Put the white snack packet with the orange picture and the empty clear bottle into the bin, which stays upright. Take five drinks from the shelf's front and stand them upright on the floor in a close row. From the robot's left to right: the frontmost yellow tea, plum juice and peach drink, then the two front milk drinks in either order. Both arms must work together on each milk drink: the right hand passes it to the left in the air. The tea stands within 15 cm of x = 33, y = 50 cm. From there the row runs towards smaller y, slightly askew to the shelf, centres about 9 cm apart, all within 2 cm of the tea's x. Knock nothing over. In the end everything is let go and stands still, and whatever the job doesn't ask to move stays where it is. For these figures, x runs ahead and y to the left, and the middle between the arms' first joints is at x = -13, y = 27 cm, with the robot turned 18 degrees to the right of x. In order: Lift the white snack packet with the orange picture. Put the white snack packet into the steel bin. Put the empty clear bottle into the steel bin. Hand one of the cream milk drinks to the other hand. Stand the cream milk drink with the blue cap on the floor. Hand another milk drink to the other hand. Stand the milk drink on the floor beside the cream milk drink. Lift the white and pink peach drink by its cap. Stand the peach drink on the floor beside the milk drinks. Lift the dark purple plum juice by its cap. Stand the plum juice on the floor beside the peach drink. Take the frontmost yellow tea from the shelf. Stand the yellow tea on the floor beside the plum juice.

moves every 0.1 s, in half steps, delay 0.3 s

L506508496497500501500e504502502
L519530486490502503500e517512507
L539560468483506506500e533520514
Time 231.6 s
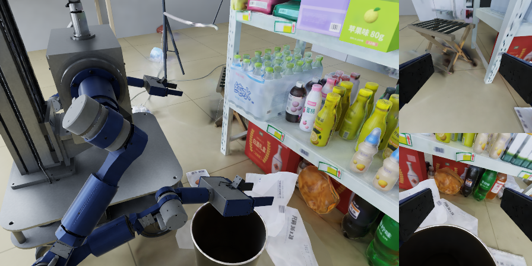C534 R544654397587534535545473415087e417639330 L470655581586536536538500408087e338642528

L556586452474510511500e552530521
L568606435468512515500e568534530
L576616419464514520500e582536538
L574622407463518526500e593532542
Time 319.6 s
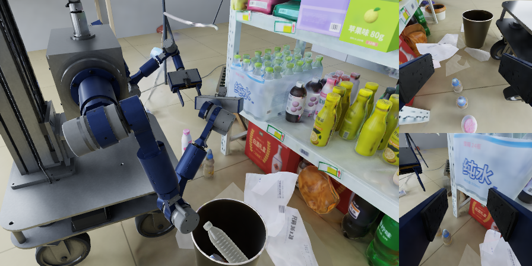C534 R536621490536536586593489466050e480644382 L489649534531550419407500464086e409641566

R677464468499518502500e552434579
R648468476500512504500e548424578
R614478490504504510500e540420572
R578476515506496511500e535416568
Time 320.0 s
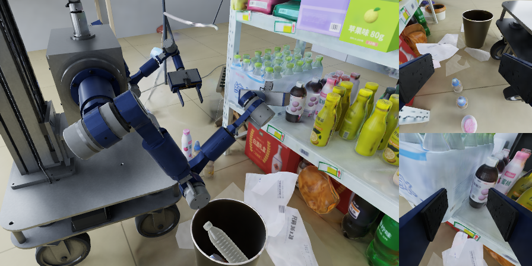C534 R578614483551537577585485450050e491633398 L489649534531550419407500464086e409641566

R546478531509490510500e525420560
R521480545509486510500e518424551
R502476555510484508500e513430542
R486474555509484506500e508444533
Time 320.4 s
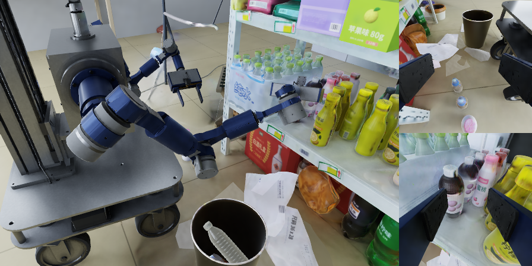C534 R597609484548538579587492451050e498617412 L489649534531550419407500464086e409641566

R483478547509486504500e504456523
R488486530506490502500e503474514
R495494511e500490504
R499498502
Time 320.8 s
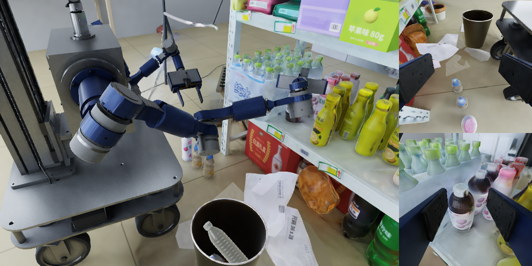C534 R596605495537535586592499461050e501605420 L489649534531550419407500464086e409641566

hold
hold
hold
R503504508
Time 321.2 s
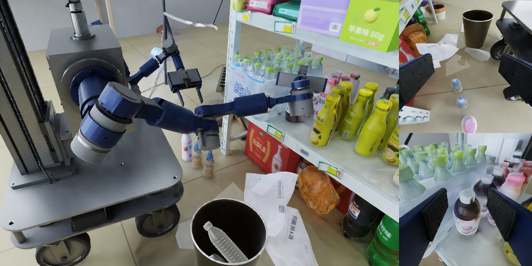C534 R595604497535534587593500463050e501602421 L489649534531550419407500464086e409641566

R507510516
R510510519
R510510519
R509510521
R509510521
R509508521
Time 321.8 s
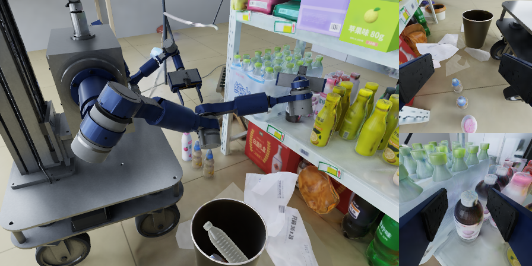C534 R596606501534534587593500463050e502600421 L489649534531550419407500464086e409641566

R510508519
R510508519
R509508521
R508506516
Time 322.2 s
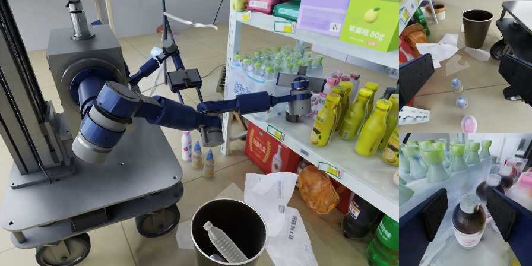C534 R598609506534534587593500464050e504598420 L489649534531550419407500464086e409641566

R506504511
R504500506500500500460
R499500502500500500460
R500500500500500500470
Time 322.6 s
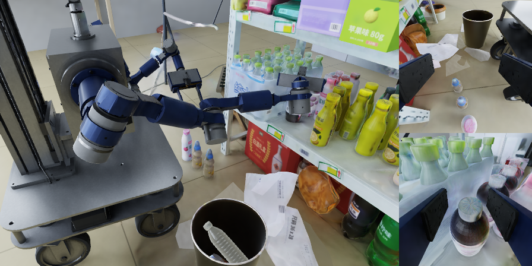C534 R600610509534535587593500464050e505596420 L489649534531550419407500464086e409641566

R500500500500500500470
R500500500500500500470
R500494500
R500488500
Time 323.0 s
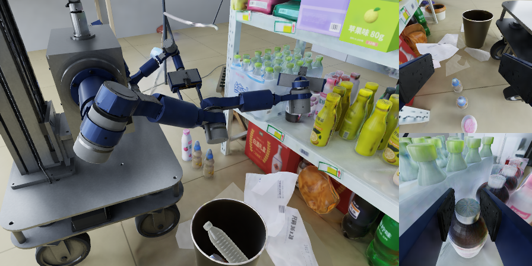C534 R600610509534535587593500463031e506595420 L489649534531550419407500464086e409641566

R495486491
R489482485
R475472472
R460464466
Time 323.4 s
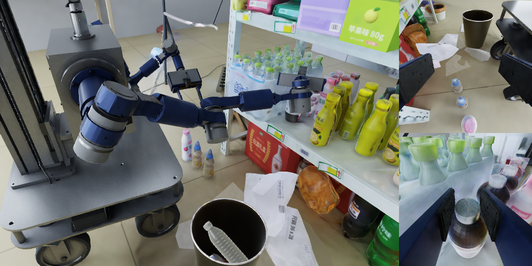C534 R600609508534535587593500463031e505596420 L489649534531550419407500464086e409641566

R442452457
R429442452
R422440453
R419438454
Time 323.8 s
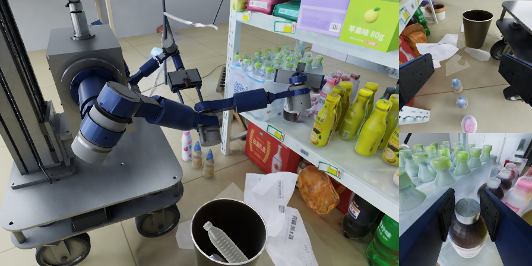C534 R592602500534535587593500463031e499600423 L489649534531550419407500464086e409641566

R420440459
R421438459
R418438458
R419440461
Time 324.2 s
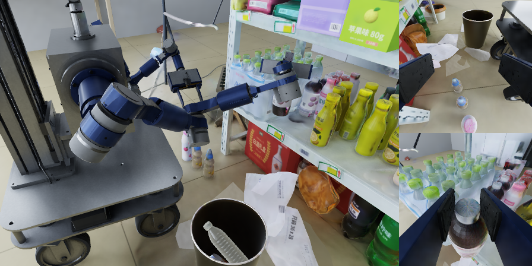C534 R575588490534535587593500463031e491603428 L489649534531550419407500464086e409641566

R416438462
R418438462
R454464479
R489488495
